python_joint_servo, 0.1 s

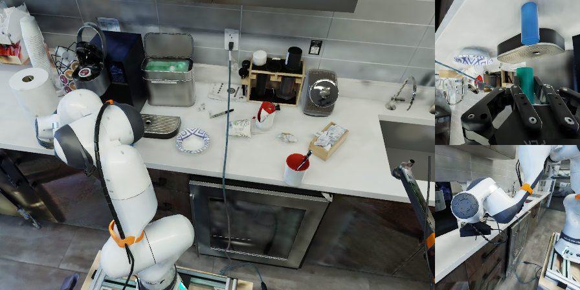R joints 38 23 14 -111 -72 102 133, 539 314 132, 64 -61 -47, 69 72 1, 28. Camera -344 -265 1112, 65 14 -75, 20 -98 0
arm.servo_j([0.664, 0.406, 0.241, -1.934, -1.252, 1.784, 2.326])
arm.gripper.move(0.028)

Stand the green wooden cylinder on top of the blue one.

arm.servo_j([0.685, 0.479, 0.237, -1.892, -1.292, 1.759, 2.348])
arm.gripper.move(0.000)
